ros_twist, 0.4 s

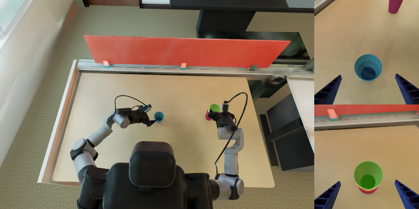R 499 -446 240, 82 -4 -57, -4 -100 0, 94. L 484 -5 160, 39 -72 -57, -88 -47 0, 94. Camera -24 -37 1357, 44 0 -90, 3 -100 1

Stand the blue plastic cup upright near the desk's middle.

finished: true
